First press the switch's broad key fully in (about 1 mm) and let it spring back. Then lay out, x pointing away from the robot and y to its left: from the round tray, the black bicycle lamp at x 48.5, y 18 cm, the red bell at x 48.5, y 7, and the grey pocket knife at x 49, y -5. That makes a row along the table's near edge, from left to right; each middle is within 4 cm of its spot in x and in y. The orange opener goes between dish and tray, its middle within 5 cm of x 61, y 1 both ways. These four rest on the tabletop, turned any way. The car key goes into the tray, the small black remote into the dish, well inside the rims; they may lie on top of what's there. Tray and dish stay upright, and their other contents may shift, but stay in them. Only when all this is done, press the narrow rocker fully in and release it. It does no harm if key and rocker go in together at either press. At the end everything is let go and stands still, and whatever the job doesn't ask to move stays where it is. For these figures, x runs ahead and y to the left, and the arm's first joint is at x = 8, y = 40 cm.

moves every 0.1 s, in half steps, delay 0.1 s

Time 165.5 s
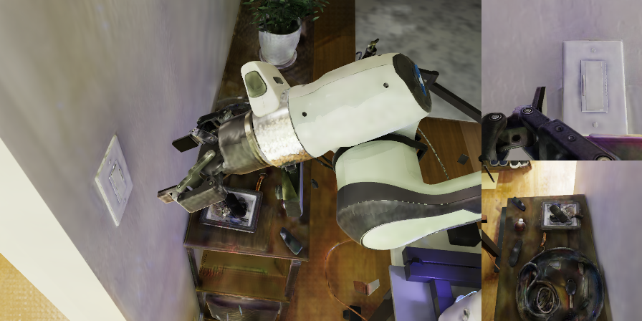C552 R474621334417556508489499401087e639582320

R545510497
R545510497
R545510497
R542504497
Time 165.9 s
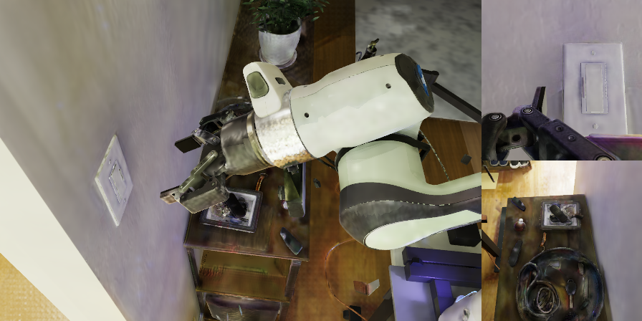C552 R475621334418557509489500401087e641582320

R534498498
R521494500
R510494501
hold
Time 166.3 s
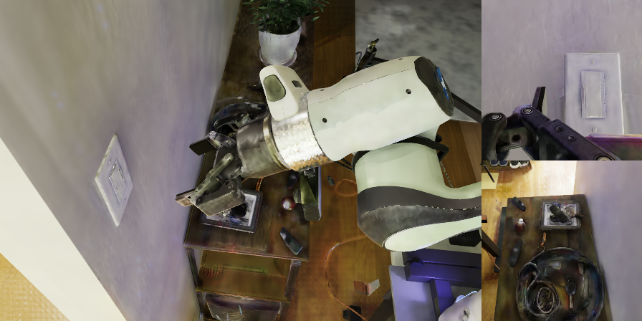C552 R480622334419558510488500401087e645582319

R492500501
R489500501
R489500501
R489500501
R489500501
R489500501
R489500501
R489500501
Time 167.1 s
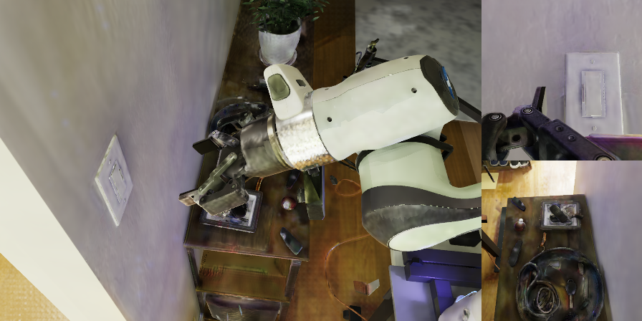C552 R481622334419558510488500401087e646582319

R489498501
R492496501
R494496500
R497496500
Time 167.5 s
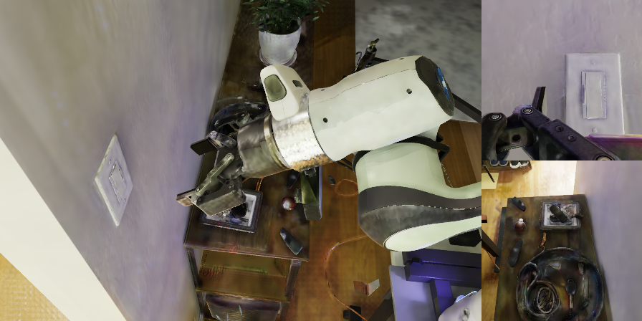C552 R480622334419558510488500401087e645582319

hold
hold
hold
hold
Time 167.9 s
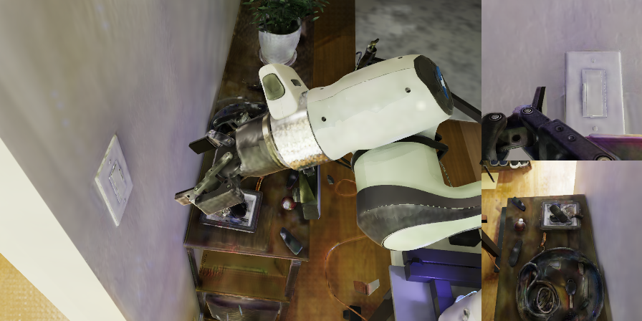C552 R479622334419558510488500401087e645582319

hold
hold
hold
hold
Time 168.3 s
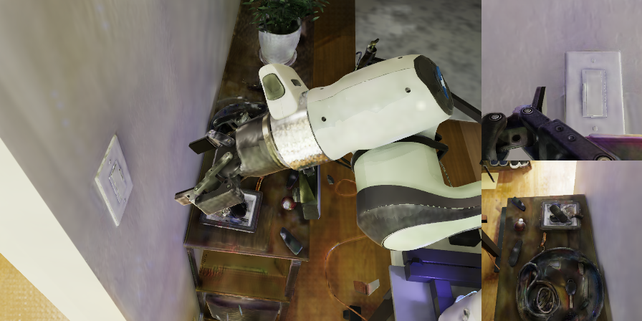C552 R479622334419558510488500401087e645582319

hold
hold
hold
hold
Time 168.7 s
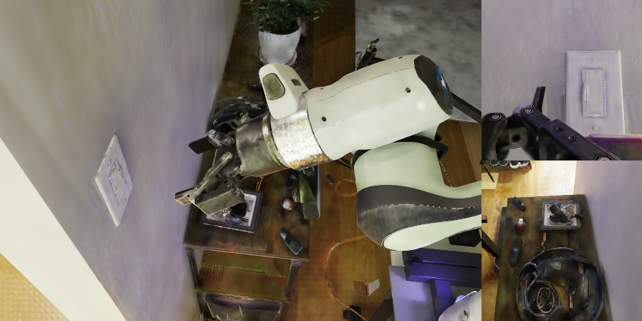C552 R479621334419558510488500401087e645582319

hold
hold
hold
hold
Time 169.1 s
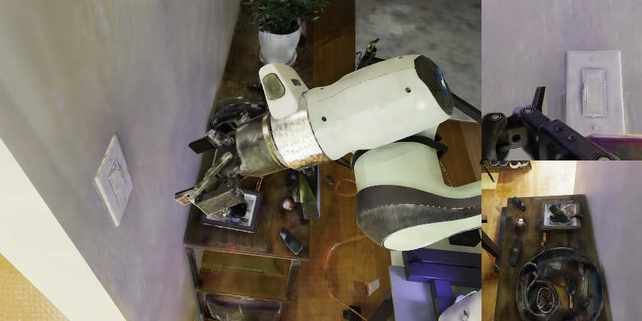C552 R479621334419557510488500401087e645582319

done
